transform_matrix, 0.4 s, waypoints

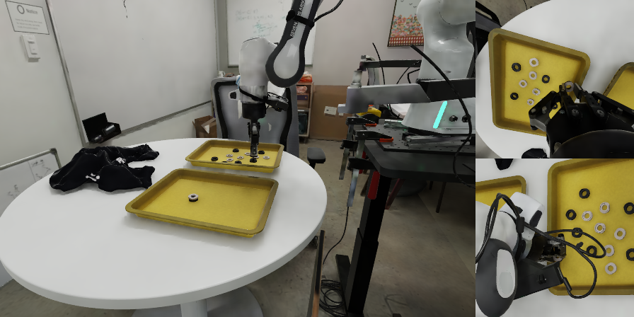R 531 86 66, -2 0 -100, -23 97 1, 23. Camera 403 872 342, 21 -91 -36, -97 -22 -1
matrix: -0.974 -0.228 -0.018 0.531 -0.228 0.974 0.002 0.086 0.017 0.006 -1.000 0.066; gripper: 0.023

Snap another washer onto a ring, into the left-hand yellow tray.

matrix: -0.973 -0.229 -0.016 0.535 -0.229 0.973 -0.001 0.099 0.016 0.002 -1.000 0.078; gripper: 0.000
